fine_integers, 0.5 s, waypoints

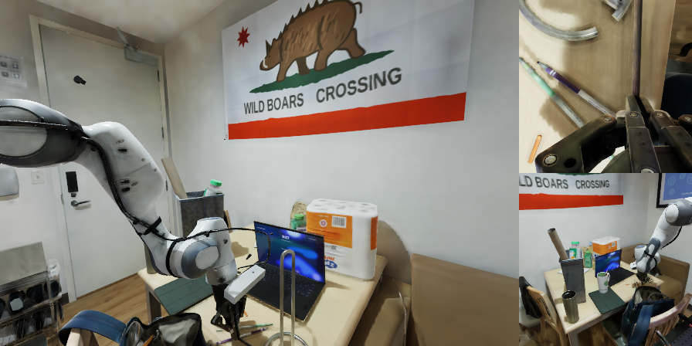R 570 -196 47, 4 -21 -98, -100 -9 -2, 7. Camera 211 -619 582, 75 66 -12, 66 -75 -2
57003,-19611,4662,22129,-20221,2637,664

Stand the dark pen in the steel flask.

53851,-2086,16514,19163,-27665,2220,12
